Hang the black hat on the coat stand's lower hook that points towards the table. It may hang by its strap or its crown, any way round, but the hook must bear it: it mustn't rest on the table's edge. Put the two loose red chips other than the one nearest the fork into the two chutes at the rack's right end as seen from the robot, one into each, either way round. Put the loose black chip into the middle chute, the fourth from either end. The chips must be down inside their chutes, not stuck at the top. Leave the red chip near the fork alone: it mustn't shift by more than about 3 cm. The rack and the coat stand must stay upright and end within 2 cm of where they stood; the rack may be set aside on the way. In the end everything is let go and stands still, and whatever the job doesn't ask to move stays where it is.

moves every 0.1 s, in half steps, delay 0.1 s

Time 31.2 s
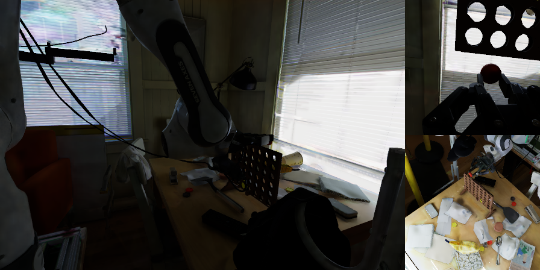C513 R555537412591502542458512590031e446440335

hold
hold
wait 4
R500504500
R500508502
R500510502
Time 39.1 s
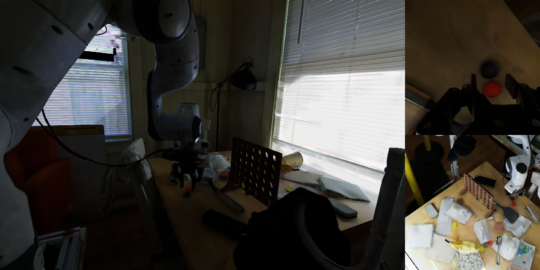C513 R485601442500600501408499539050e468461352

R500504504
hold
hold
R496500500
hold
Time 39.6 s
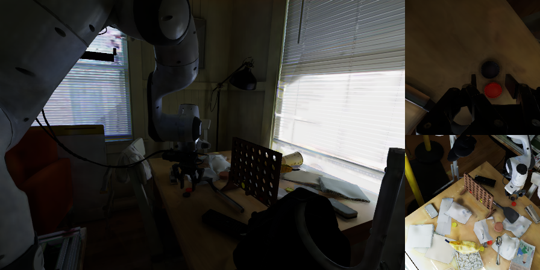C513 R485602442500600500408500539050e468462353

hold
hold
R502496498
hold
hold
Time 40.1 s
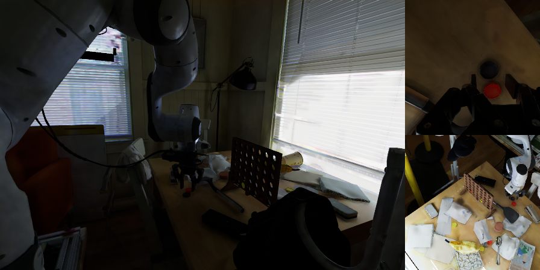C513 R485602442500600500408500540050e468462354

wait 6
R498500496
R498502496
R496502496
R496502496
R498500496
hold
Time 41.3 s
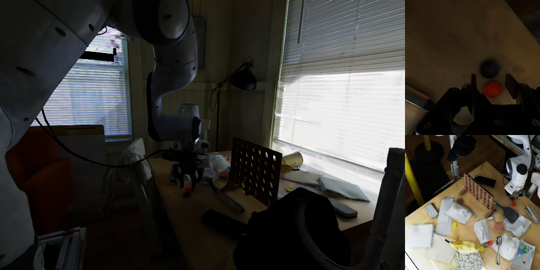C513 R485602442500600500408500540050e467462354

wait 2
R498504498
R498508498
R496512498
R496514498
R498518500
R500522504
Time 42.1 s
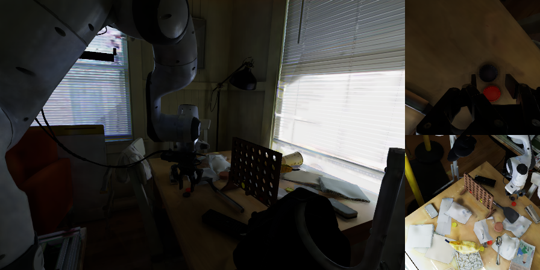C513 R484603441500600499408500540050e467462354

R503522506
R503524510
R503524512
R501526514
R501526514
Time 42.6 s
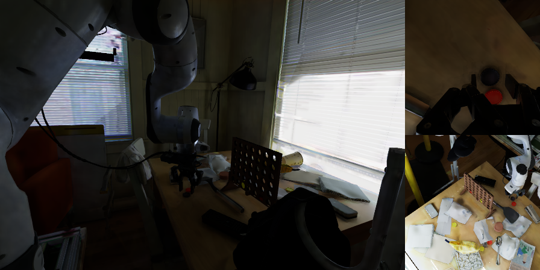C513 R484604440499600498409500541050e467462354

R501526514
R503526514
R503526514
R503524516
R503522516
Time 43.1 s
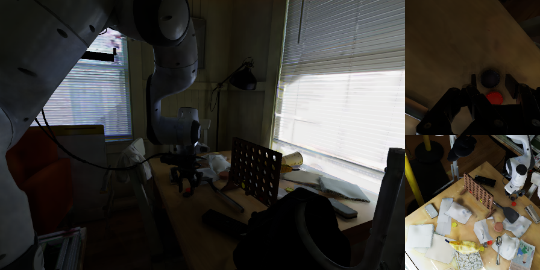C513 R484605440499600498409500541050e468462355

R503520516
R503518516
R505518516
R505518514
R505512514
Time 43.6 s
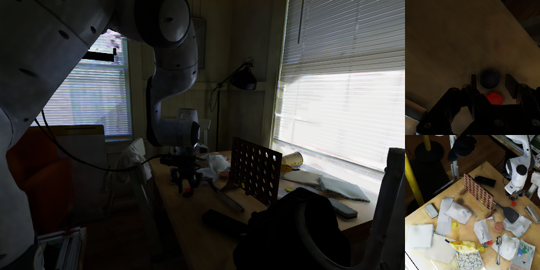C513 R484606440500600499409500540050e468463355

R505508512
R505502508
R502498504
hold
hold
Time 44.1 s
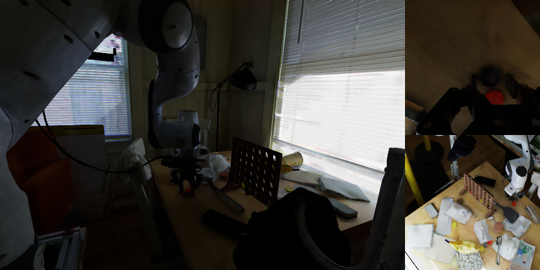C513 R484608442500600500408500540050e469465356

R500498496
R500498496
R500498496
R500498496
R500498496
R500498496
R500498496
R500498496
R500498496
R500498496
R500498496
R500498496
R500498496
R500498496
R500498496
R500498498500498500490
R500496498500498500490
R500496498500498500492
hold
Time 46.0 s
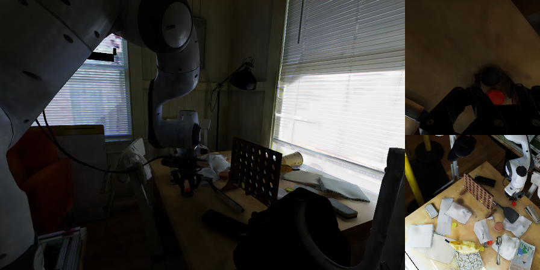C513 R485608442500600500408500540040e469465356

hold
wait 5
R498500500500500500460
R498502500500500500460
R498502500500500500461
R498502500500500500468
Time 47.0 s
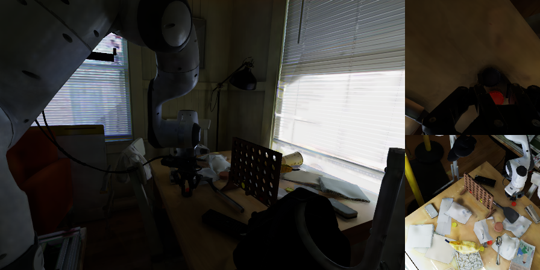C513 R484608442500600500408500539032e468464356

R500462502506504496468
R500424502511506489468
R512390497522510480490
R523370490530516471490
R540364475533520465490
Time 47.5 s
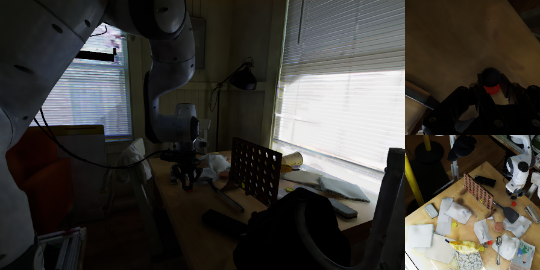C513 R486599443505600506409503540032e464458352

R551362464535522463490
R561366459537522465490
R563368461539522465490
R561376465539522465490
R558382469539522467490
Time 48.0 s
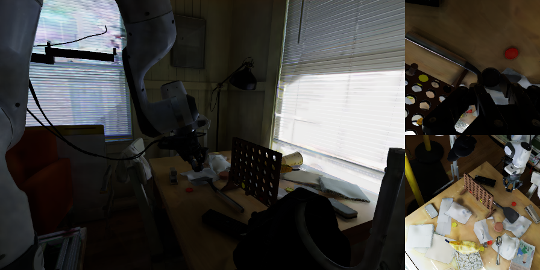C513 R496577439527593523414513550032e450444342

R550394476540520471490
R533424487531516481490
R533430491529514482490
R520452500521510488490
R532442499527512484490
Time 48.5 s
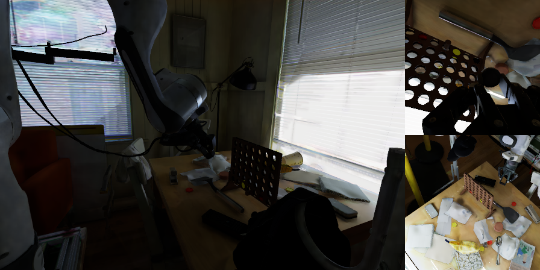C513 R507560432549579536423519561032e440438335

R546430498532514477490
R562420495538518471490
R572416492541520468490
R572420492543518468490
R566428492543518468490
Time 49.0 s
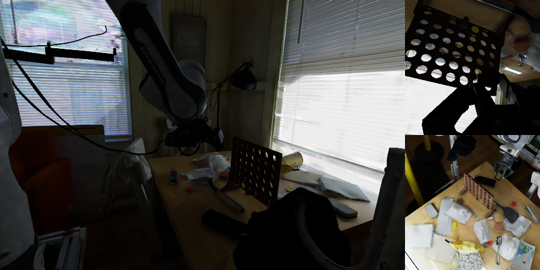C513 R516549428564563544432520570032e434436331

R559442491541516468490
R555452489541516468490
R553460491541514468490
R556466493541514468490
R559476507540512471490
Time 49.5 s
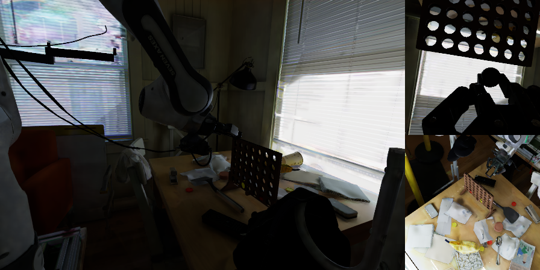C513 R531538424581535547445516582032e432435329

R558490521536510473490
R549506532528508480490
R541522539523504486490
R536528541517502492490
R536526543516500495490
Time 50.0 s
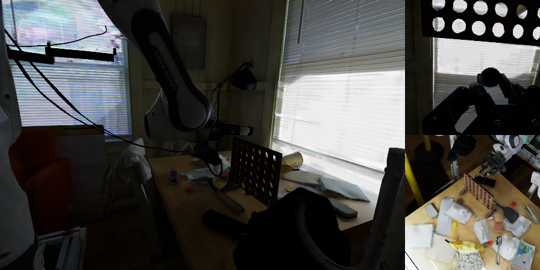C513 R541533422590508544456509589032e437437333

R534524541514500497490
R527524540512500497490
R521528536508498499490
R517532535506498501490
R515534531506496501490
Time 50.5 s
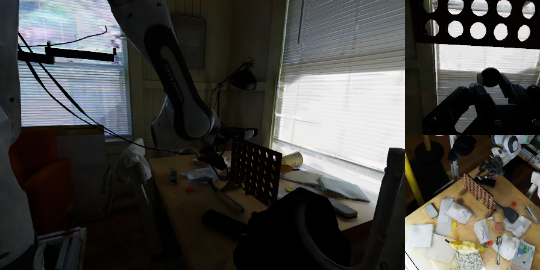C513 R546534424591502542458506590032e443440337

R515532531504496504490
R510528527504496504490
R510524525504496504490
R508520523
R508518521
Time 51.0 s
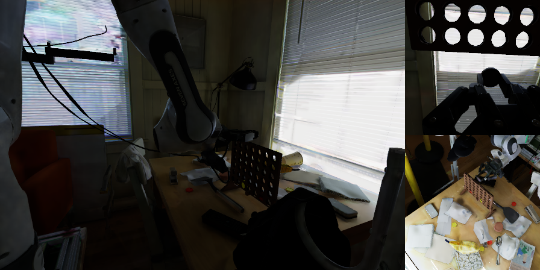C513 R547537426590502543457506590032e446441339

R508518521
R508518521
R508516517
R507512513
R505508508
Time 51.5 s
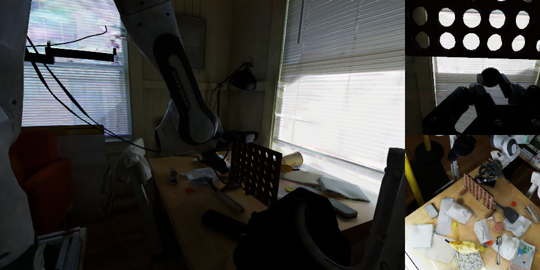C513 R547538428590502544456504590032e447442340

hold
hold
R498496498
R498494496
R498496496
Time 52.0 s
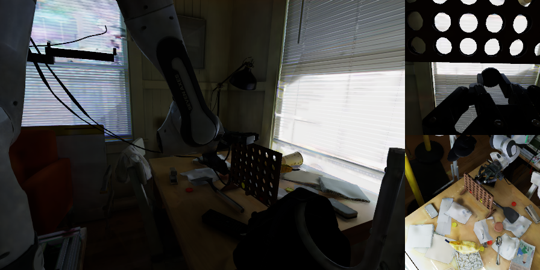C513 R548539429590502544456504590032e448443341

R498496496
R498496496
R498496496
R498496496
R498496496
R496496498
R496496498
R496496498
R496498496
R498500496
R498502496
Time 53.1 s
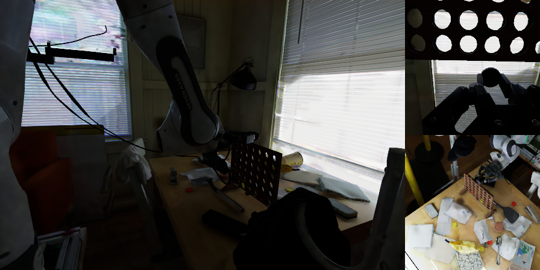C513 R548539429590502544456504590032e448442341

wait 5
R502504498
R504508498
R504514498
R504518498
R502520500
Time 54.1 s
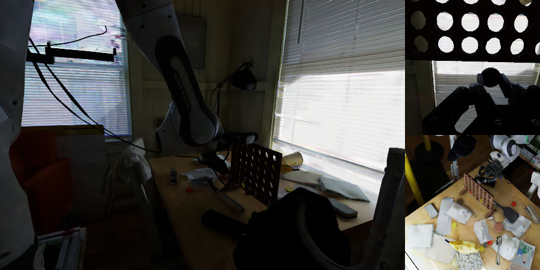C513 R547539428590502544456504590032e448442341

R504520502
R504520504
R504522506e530514501
R506522505e532516501
R506524505
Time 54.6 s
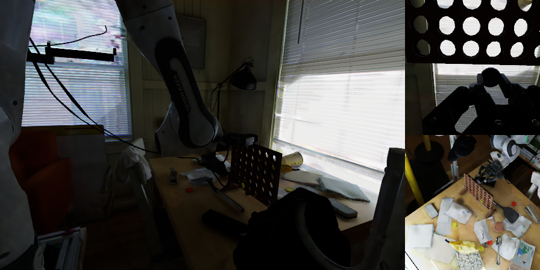C513 R547540427590502544456504590032e448443341

R508520505
R507516507
R507516507
R507516507
R507516507
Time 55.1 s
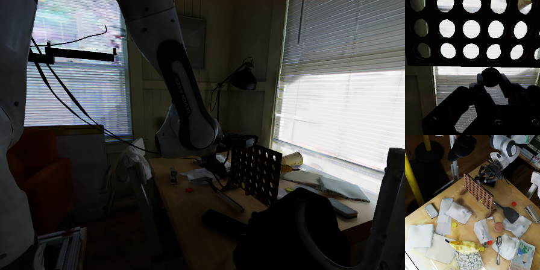C513 R547541427590502544456503590032e450443340

R507516507
R506512505
R506504505
R504498506
R502498504
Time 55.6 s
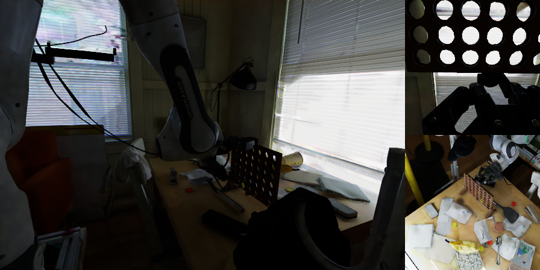C513 R548543428590502544456503590032e452444341

hold
hold
hold
hold
R500498498500502500519
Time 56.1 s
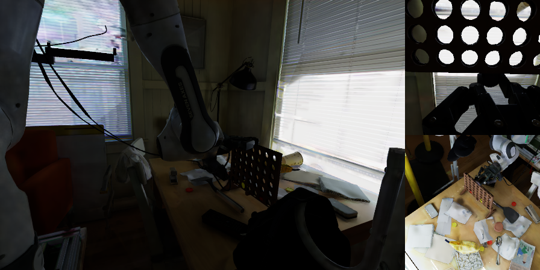C513 R548543428590502544456504590032e452445341

R500498498500502500519
R500498498500502500519
R500498498500502500514
R477490492494500501505
R454484484488498499500
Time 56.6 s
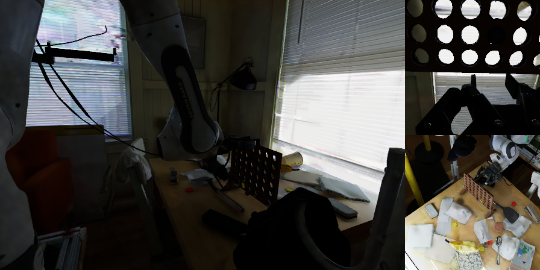C513 R548543428590502544456504590051e452444341

R445488487474496500500
R441494487462492499500
R441500491452490500500
R445500495450490498500
R450502496450490496500
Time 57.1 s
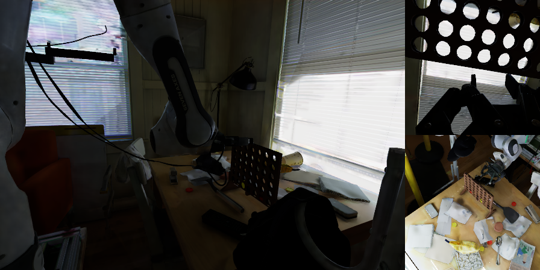C513 R541544429587511547451522584051e448442339

R450504498450490496500
R450506498448490496500
R452508500448490498500
R454506502448488498500
R458506506450486498500
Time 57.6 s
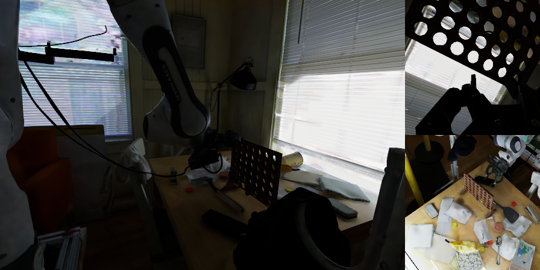C513 R533548431584526548446550568051e443439337

R460508507450484498500
R462510507450484500500
R465514509452484500500
R467514509452482502500
R469516511452480502500
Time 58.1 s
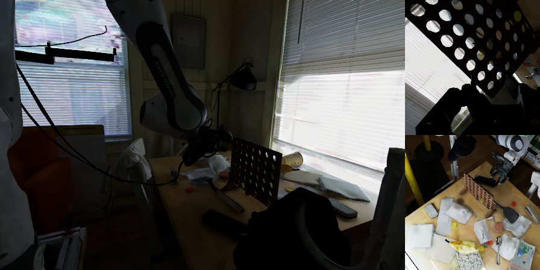C513 R526551433579541546440569541051e441439337

R471518511452480502500
R471520511452480502500
R471526513452478504500
R471530514454476504500
R473534516454474504500
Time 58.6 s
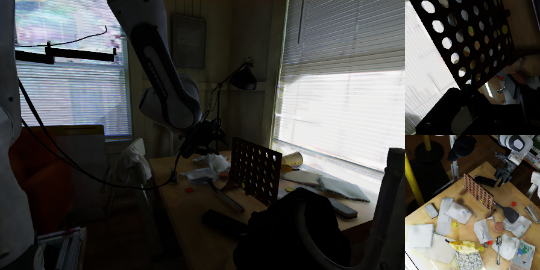C513 R520555435572556541436577508051e441439337

R475536516456470504500
R473538516458468504500
R475538516460468501500
R475538516460466501500
R473538518462464501500
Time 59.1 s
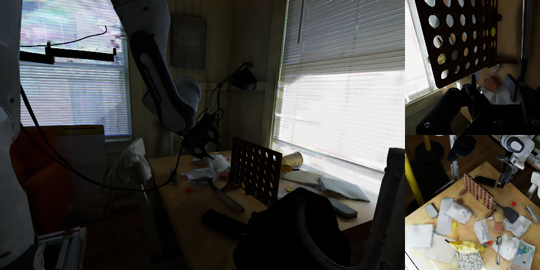C513 R514560438564567537438574473051e443440339

R473536518462464501500
R475536518464462501500
R475536518466462501500
R475536518468460501500
R475536516468460501500
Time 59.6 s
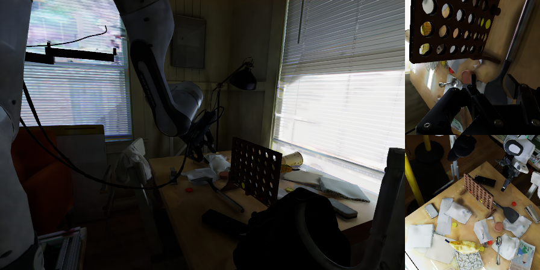C513 R509566441556575535450564441051e446442342

R475536516468460501500
R475536516468458501500
R473536518470458501500
R473536518470458501500
R473536518470458503500
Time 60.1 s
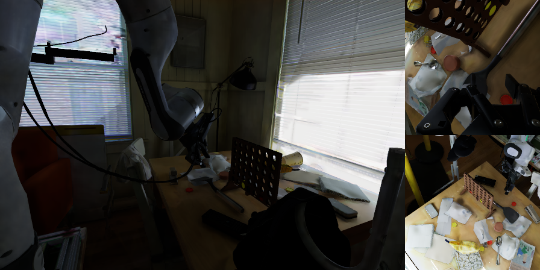C513 R504572443547582532471549418051e448444345

R471536518470458503500
R469536519472456504500
R471538516472456504500
R475538514472458504500
R477538512470458505500
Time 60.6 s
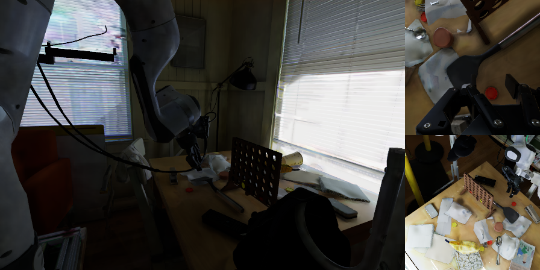C513 R498578447537588529498532405051e451447348

R479540510470458505500
R477540510470458507500
R477542508473458508500
R477542508473458510500
R478542506473458514500
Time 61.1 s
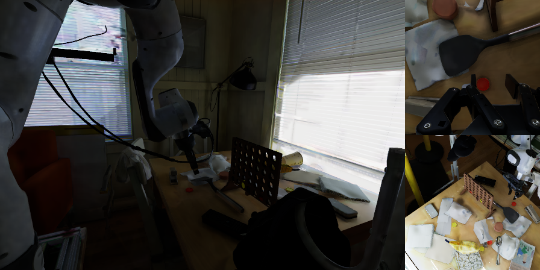C513 R493584449528594522526514405051e457451349

R478542506473458516500
R478544506474458520500
R476546504474458522500
R476550504476458524500
R476552504478460524500
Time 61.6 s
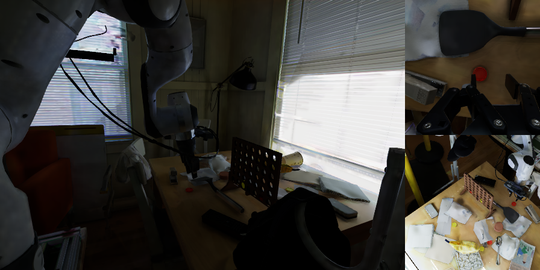C513 R489590450515598511552502415051e465457350

R480542504484472519500e538546517
R486540503487480515500e528540518
R488536501489484511500
R490534499489486509500
R488532499491488509500
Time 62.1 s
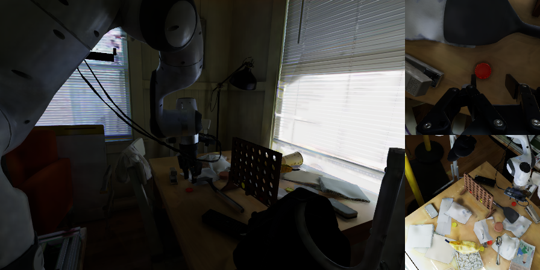C513 R488596450505600505567501426051e472464351

R488530499491490509500
R488528499491492507500
R490528499491492507500
R490524499493494507500
R490518499492496505500
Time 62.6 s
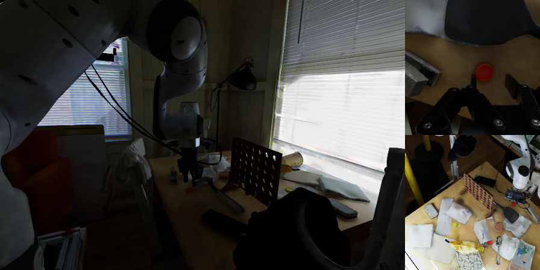C513 R487600450502600503573500432051e474468352

R490514497494500504500
R490510495494500504500
R490508495494502503500
R490506495494502503500
R490506497
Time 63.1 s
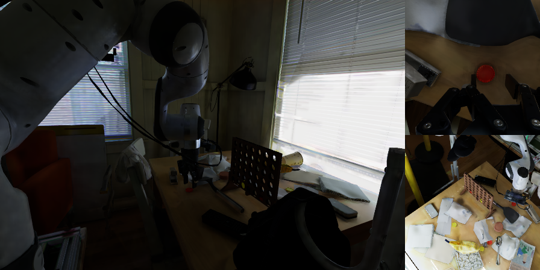C513 R487602451500600501574501433051e475469353

R494504499
R500504498
R504502498
R504502498
R504502498
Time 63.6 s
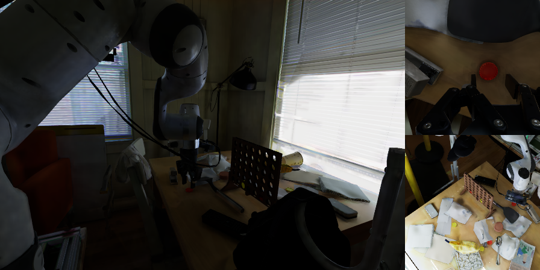C513 R486602450499600500574500433051e475469354

hold
hold
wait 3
R498506502
R496512504
R496518504
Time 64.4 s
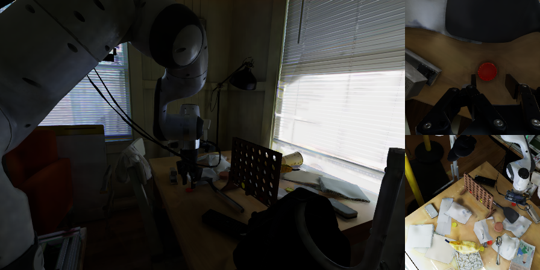C513 R486603450500600499574500433051e475470354

R498520504
R501520506
R501518506
R501516508
R501514508
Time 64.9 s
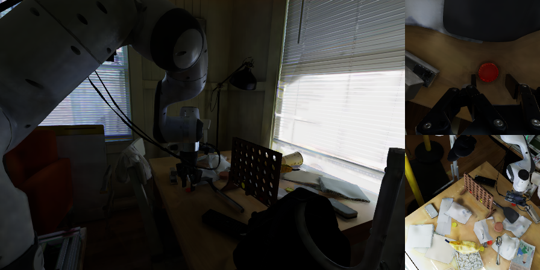C513 R485605450499600498574499433051e475471355

R501512508
R503512508
R503512508
R503512508
R503510508
